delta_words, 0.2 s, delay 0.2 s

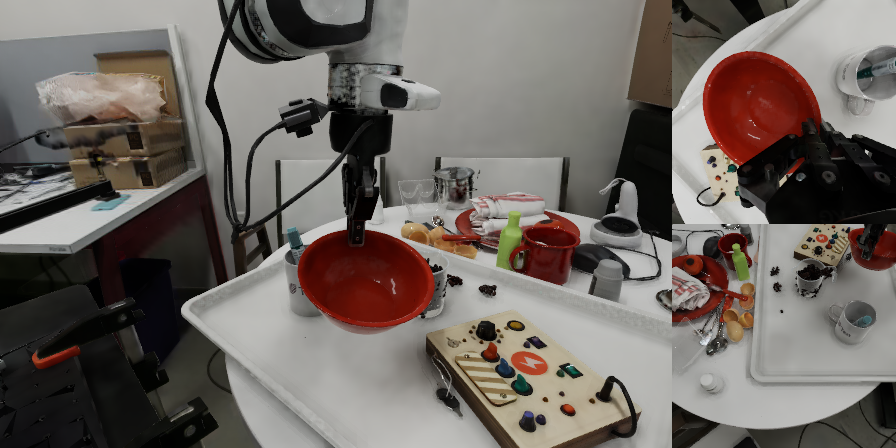R 12 221 479, -12 99 -7, -15 5 99, 4. Camera 396, -3 39 92, 100 7 0

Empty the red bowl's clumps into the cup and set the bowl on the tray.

R right 3 down 56 near 25 tipnear 15 cw 8 tipright 7 close 4
